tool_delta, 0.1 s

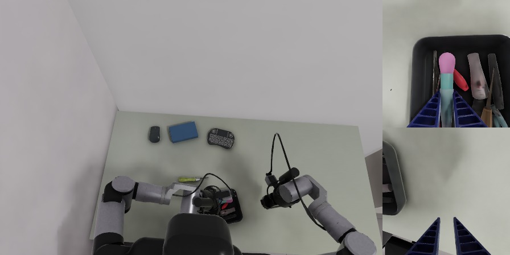R 355 1250 166, -17 98 -3, 97 18 19, 22. L 149 1301 193, 55 83 11, 20 -1 -98, 19. Camera 1336, 1 91 40, 100 -1 0

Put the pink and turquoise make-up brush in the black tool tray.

R500500500500500500499 L500500500500500500515
